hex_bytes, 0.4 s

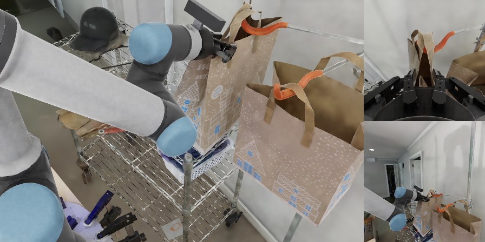R 104 486 753, 59 44 68, 69 16 -71, 40. Camera 785, 0 71 70, 100 0 0

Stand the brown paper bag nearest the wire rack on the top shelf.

7D35038007DF7F27DFFEA
